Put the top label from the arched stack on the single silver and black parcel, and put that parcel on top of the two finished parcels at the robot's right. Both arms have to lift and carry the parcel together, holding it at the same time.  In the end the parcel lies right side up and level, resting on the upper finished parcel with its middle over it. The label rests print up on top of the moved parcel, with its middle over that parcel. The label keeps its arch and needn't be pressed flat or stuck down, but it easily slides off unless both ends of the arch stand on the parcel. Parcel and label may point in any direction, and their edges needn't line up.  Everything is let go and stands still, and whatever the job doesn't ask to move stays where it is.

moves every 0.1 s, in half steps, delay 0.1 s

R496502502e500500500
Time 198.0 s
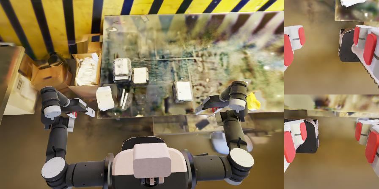C568 R613759319503600498600497505105e633705298 L402757313502600499600498504105e380703289

R479506503498500505500e496502502
R461510507497498508500e492504502
R444516512498498510500e488506503
R428518520498498514500e488508503
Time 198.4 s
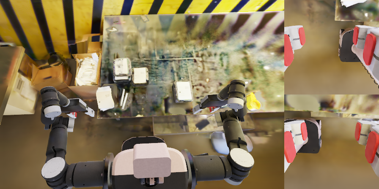C568 R607760321498600498600502506105e633706299 L402757313502600499600498504105e380703289

R417520525499498518500e486508504
R407524532500500520500e482510504
R397526540500498520500e478508506
R393526549503498521500e477508506
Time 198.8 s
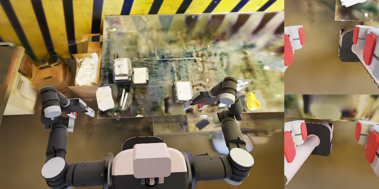C568 R588764329484599498598516507105e629707300 L402757313502600499600498504105e380703289

R391528561506498519500e477510506
R391532570510498517500e474508505
R394532575513498518500e474512505
R400534583515498518500e471512504
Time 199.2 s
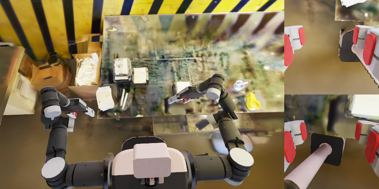C568 R561770346468594507594531512106e623708301 L402757313502600499600498504105e380703289

R405534590519498513500e469510505
R411534594522496510500e467508504
R416532596526492508500e467508504
R423528597527492507500e468510502
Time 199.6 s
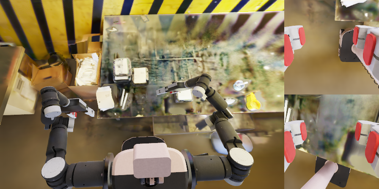C568 R543775365460589520591537520106e618710302 L402757313502600499600498504105e380703289

R429522594529490506500e468510502
R433520590532488503500e468508502
R436516582533486500500e468508502
R439510574532486498500e467506500
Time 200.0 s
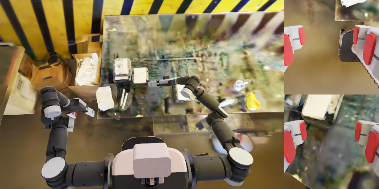C568 R528778387454580538587533536106e612712303 L402757313502600499600498504105e380703289

R442504566531484497500e469506499
R442500555531482497500e472506497
R443496544531484497500e477508497
R445492534530482497500e479508497
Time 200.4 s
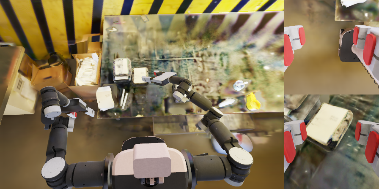C568 R514777403449568553581517556106e605713302 L402757313502600499600498504105e380703289

R450494525525482497500e479504497
R456492518523486496500e479502498
R461492511518488496500e481504498
R465494505514488498500e483502497
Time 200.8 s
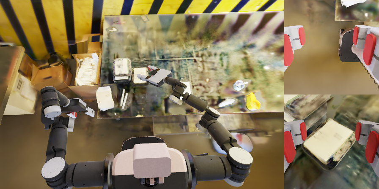C568 R505774408445560558575505566106e602713302 L402757313502600499600498504105e380703289

R475498503510492498500e490502498
R487504500505496498500e493502499
R494504496e497502499
R498504496
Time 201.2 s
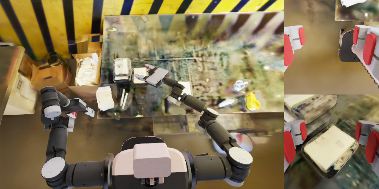C568 R501773409443557559571499570106e600713302 L402757313502600499600498504105e380703289

R499504498
R499506498
R499506498
R499504498
hold
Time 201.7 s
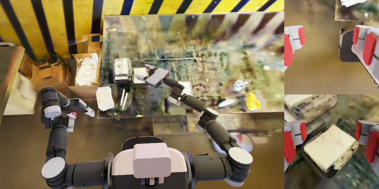C568 R501774408443557559571499570106e600714302 L402757313502600499600498504105e380704289

L508506498498500496500e499504498
L531520490493502485500e497518493
L559534480489504470500e493536484
L586540476485502457500e490552474
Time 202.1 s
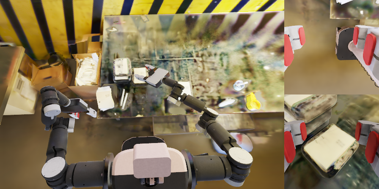C568 R501774408443557559571499570106e600714302 L407760312510599496599490503106e380707287

L603540479484498446500e490562465
L610532489487494438500e489572452
L603520508492488433500e489576441
L584510530498478433500e488576431
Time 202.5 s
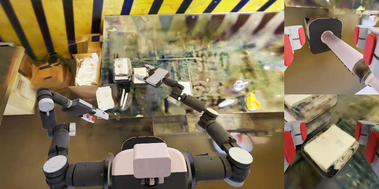C568 R501774408443557559571499570106e600714302 L430767309552585488586449507106e377720279

L552504556506466436500e490574421
L511506576511458442500e491568414
L466514590514450454500e493556413
L422524593516444464500e497548411
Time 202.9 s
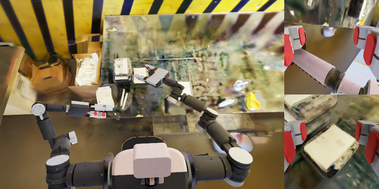C568 R501774408443557559571499570106e600714302 L437768326586548517544413521106e375736260

L386536583518442476500e498538413
L361546566514442487500e498528418
L357550543511448495500e499518430
L368546525509458500500e500512443
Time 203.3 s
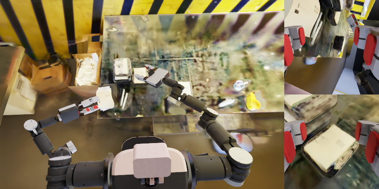C568 R501774408443557559571499570106e600714302 L410777342575533557524406523106e375743243

L395534511506468504500e499506459
L437520502502482504500e500504476
L477510497e498500492
hold
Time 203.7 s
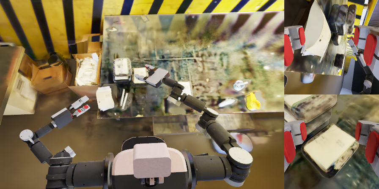C568 R501774408443557559571499570106e599714302 L395782343565533568522406524106e375745236

hold
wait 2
R498510501500504500482 L507508506502500499460
R498520501500510500482 L514516511502500499460
R497524497498510501500 L516518510500500500469
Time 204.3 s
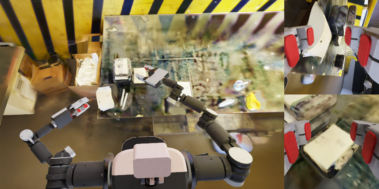C568 R501775409444557560573499568088e598715301 L395783344565532569522405524067e375745237

R495526498500510500500 L515518509500500500474
R496526500500512500500e465538472 L513516509500500500510
R496526500500512500500e463534471 L513516509
R492518497499508503500 L510510507
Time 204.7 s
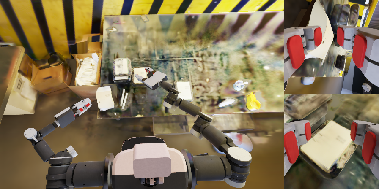C568 R500780409450557565579499562088e593722297 L398786346565532569522405524038e377746238

R494518496498506501500 L510510507
R498518501500508500500 L510512507
R497516499500508500500 L510510507
R497518497500506500500 L510510507
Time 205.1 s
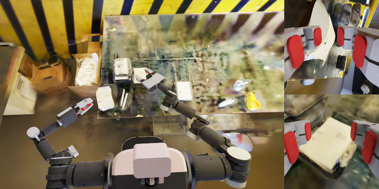C568 R500785409454557568583500556088e588724294 L400789348565533569522405524038e378746239

R496514500500506500500 L507510506
R500510500 L503504503
R497506499 L503504503
R500510500 L506506504
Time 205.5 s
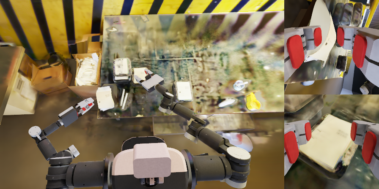C568 R499787409456557570584499554088e585725292 L401791349565532569522405524038e379747239

R500510500500502500500 L506506504499498498500
R500510500 L506506504
R497508499 L503506503
R500508500500502500500 L503506503
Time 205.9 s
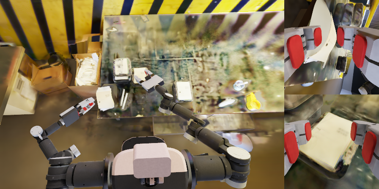C568 R499789409457557570585499553088e584725292 L402792350564532569521405524038e380747239

R500508500 L503504503
R497506499 L503504503
R500504500 L503504501
R500504500500502500500 L503502501
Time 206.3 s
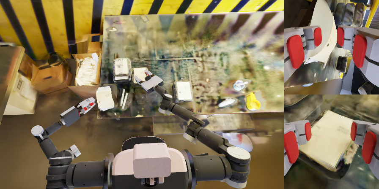C568 R499791409457557570585499552088e583725291 L403793350564532569521405524038e380747240

R500506500 L503502503
R499506498 L503504501
hold
R500504500
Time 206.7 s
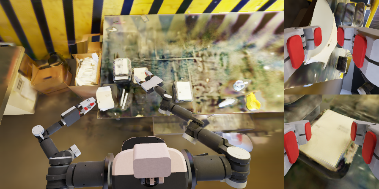C568 R499791409458557571586499551088e582725291 L404793350564532569521405524038e381748240

R500504500
R500504500
R498506501
R500506500
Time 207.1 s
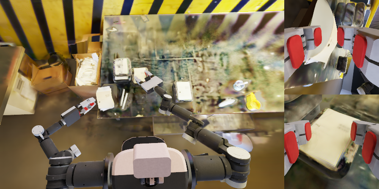C568 R499792409458557571586499551088e582725291 L404793350564532569521405524038e381748240

hold
R500504500
hold
hold
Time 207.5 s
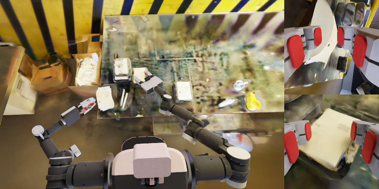C568 R499793409458556571586500551088e581724291 L404793350564532569521405524038e381748240

hold
hold
R502502499499502503500 L503500503
R502504499 L509500505
R504504489 L512500508
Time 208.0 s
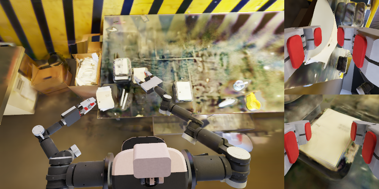C568 R499793409457556571586501551088e582726290 L404794351564532569522405524038e381748240

R508502479498502501500 L513502509
R509504481 L509502505
R506502480 L506500504
R508502474 L509500505
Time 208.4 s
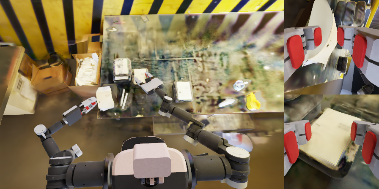C568 R500793406458556571587502550088e585730288 L406794352564532569522405524038e382748241

R507500473500502500500 L509502505
R510504473 L509502505
R508500474500502500500 L509500505
R510502473 L509500505501500502500
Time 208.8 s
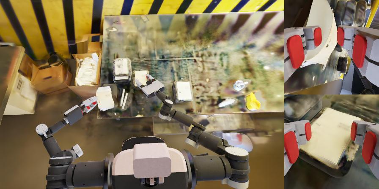C568 R502793400459556572587502549088e588736285 L408794353564532569522405524038e384749241

R508502474500502500500 L506500504
R508504474 L506500504
R508502474500502500500 L509502505
R510504473500504500500 L509500505
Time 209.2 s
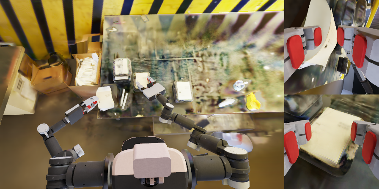C568 R504793395460556572588501547088e590740280 L410794354564532570523405523038e385749241

R509504472e497522469 L509500505
R507502473e494522468 L509500505
R508502474498504501500 L508500503
R508502474 L508500503
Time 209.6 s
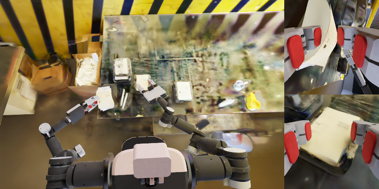C568 R506793389462556573589501546088e591745275 L411794355564533569523405523038e386750241

R507502473 L509502505
R508502474500502500500 L507502506
R508504474 L507500506
R507504473500502500500e493516466 L509500505
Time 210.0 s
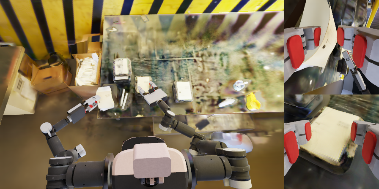C568 R508793383463556574590501544088e591748270 L413795356564533569523405524038e387750241

R506494484e487510475 L505500502
R499486494
R500480500
R500480500
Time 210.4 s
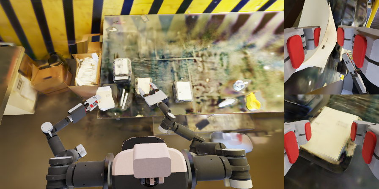C568 R509792381464557574590501543088e590750266 L414795357564533569523405523038e388750242

R498480501
R498482501
R500484500
R500486500
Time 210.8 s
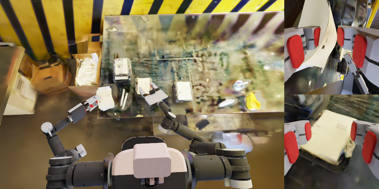C568 R509788380464557574590502543088e589749267 L414795357564533569522405524038e388750242

R498488501e489498496
R500488500e489498496
R500488500
R500490500
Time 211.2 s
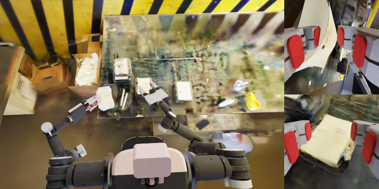C568 R509785381464557574590501543088e588749267 L414795357564533569522405524038e388750242

R500492500
R500492500
R500492500
R498494501
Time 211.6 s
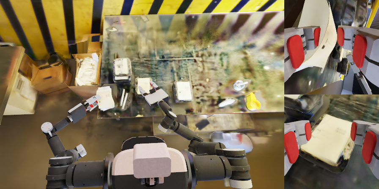C568 R509784380464557574590502543088e588749267 L414795357564533569522405524038e388750242

R498494501
R500494500
R500496500
R500496500
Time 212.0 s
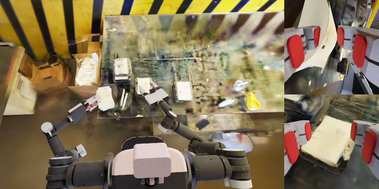C568 R509783381464557574590502543088e587748267 L414795357564533569522405524038e388750242

R500494500
R500494500
R500494500
R500496500
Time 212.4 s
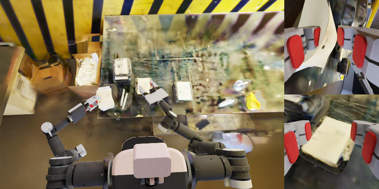C568 R509782380464557574590502543088e587748268 L414795357564533569522405524038e388750242

R498496501
R500494500
R500494500
hold
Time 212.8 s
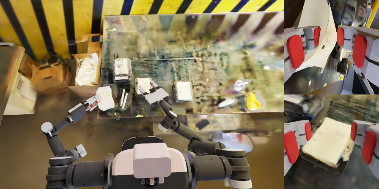C568 R509781381464557574590502543088e587748268 L414795357564533569522405524038e388750242

hold
hold
hold
L500496500500500500472
L500494500500500500472
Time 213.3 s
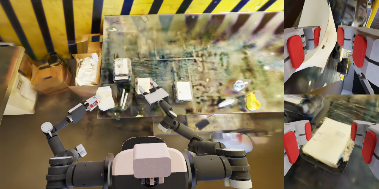C568 R509781381464557574590502543088e587748268 L414794357564532570522405524027e388750242

L500490500
L500488500500500500507
L500478500
L500468500
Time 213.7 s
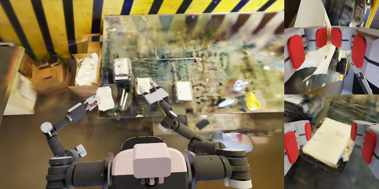C568 R509781381464557574590502543088e587748268 L414791357564532570522405523010e388750241

L500462500
L500458500
L500464500
L500470500
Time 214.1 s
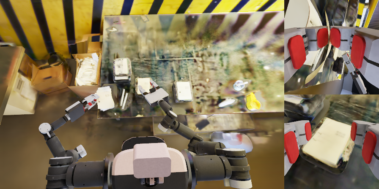C568 R509781381464557574590502543088e587748268 L414783357564532570522405523010e388751241

L500484500
hold
hold
hold
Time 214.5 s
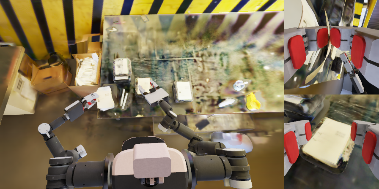C568 R509781381464557574590502543088e587748268 L415780357564532570522405523010e388751241

R505500502496504506460 L510500502
R510500502492508512460 L522500505497500499500
R508502503493506510461 L520500506
R506500504493506510466 L520500506
R510500502493508514500 L525500506499500498500
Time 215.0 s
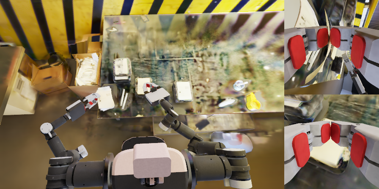C568 R510780381463558573592509539012e587748268 L418780358564533569522406525010e390751241

R511500504493508514500 L527500507
R511502504492508512500e514500507 L527500507499498498500
R511500504493510514500e518500510 L527500505
R512500503493508514500 L527500505499500498500
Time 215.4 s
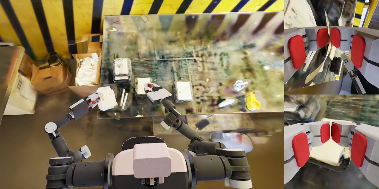C568 R513781382462558572592523531012e588749267 L424780360564533570521406525010e395753241

R512500503491508513500 L527500507
R511500504491508513500 L527500507499500498500
R509500505493508514500 L527500507
R512500503493510514500 L527500507497500499500
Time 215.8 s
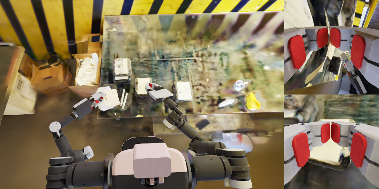C568 R515780383460558571591532525012e590749268 L429780361564532569520405526010e398753241

R512500503491508513500e520500511 L527500507497500497500
R511500504492508512500e526500514 L526498508
R513500505494508511500 L526498508
R511502504493508514500 L527500507499498498500
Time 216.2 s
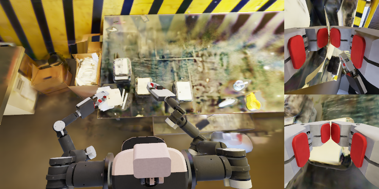C568 R517780383458558570588544516012e592749268 L435781363565533569519406528010e403754242

R511502504491508515500 L527500507
R510500502491508513500 L527500505
R511500504492508512500 L527500505499500498500
R511500504493510514500e516502501 L527500507497500497500
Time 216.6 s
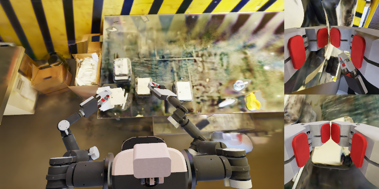C568 R520780384457558569584553509012e593749268 L440780364564533569517406528010e407754243

R511500504491510515500e519502502 L527500507
R512502503492508512500 L527498507499498498500
R511500504492508512500 L527498507
R511500504493508514500 L527500507
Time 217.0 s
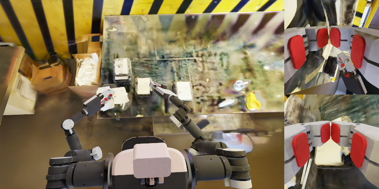C568 R522781385455558569578563498012e595750268 L447780366564533570516406530010e412754243

R511500504493508514500 L528500509499500498500
R510502502491508515500 L526500508
R512500503491508515500 L526500508498500496500
R512500503492508512500e512502501 L527500510
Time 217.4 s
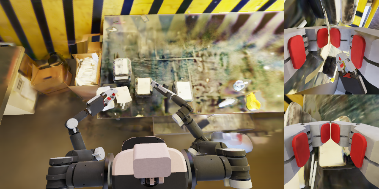C568 R524780386453556568570571490012e596750267 L452781368564532569514406531010e416754244

R511500504492508512500 L527500510
R511502504492508512500 L527500510497500499500
R511500504491510515500 L527500510
R511500504491510515500 L527498510499498498500
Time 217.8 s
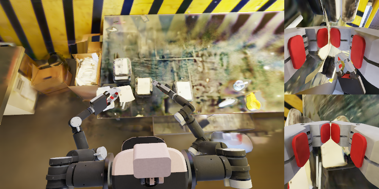C568 R527781387452556568563576482012e597751266 L457781370564533569514406532010e419754245

R511500504493508514500 L527500510e505502496
R510500502493508514500 L527500510498500496500e496502495
R512502503491508513500 L527502507
R511502504491508513500e512500503 L525502511
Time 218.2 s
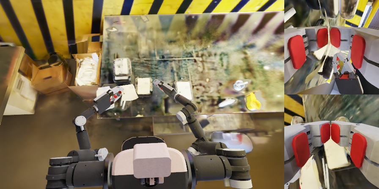C568 R529781387450554568553581474012e596751265 L463781372565532569512406533010e422753246

R512500503493508514500 L526500513499498498500
R512500503492508512500 L526500513
R511506504492510512500 L526500513497500497500e489504501
R508508503493508514500 L526502513e483504501
